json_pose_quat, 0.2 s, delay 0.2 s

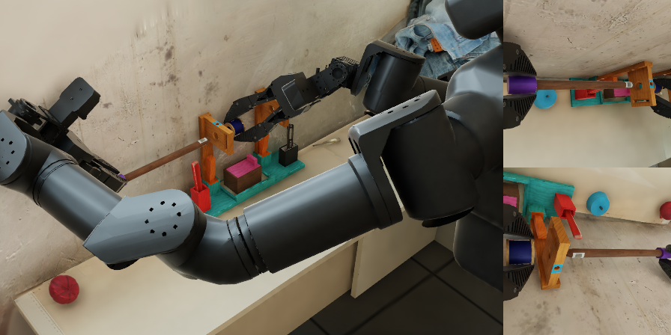R 517 104 178, 60 52 -61, 71 1 70, 32. L 518 382 188, 14 -60 -79, -99 -1 -16, 23. Camera -318 775 904, 60 -51 -61, -65 -76 0
{"right": {"position": [0.517, 0.104, 0.178], "rotation": [0.083, 0.555, 0.706, 0.432], "gripper": 0.032}, "left": {"position": [0.518, 0.382, 0.188], "rotation": [0.167, 0.653, -0.684, 0.280], "gripper": 0.023}}

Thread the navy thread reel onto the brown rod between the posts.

{"right": {"position": [0.519, 0.101, 0.178], "rotation": [0.084, 0.555, 0.706, 0.432], "gripper": 0.012}, "left": {"position": [0.518, 0.375, 0.189], "rotation": [0.172, 0.652, -0.683, 0.282], "gripper": 0.002}}
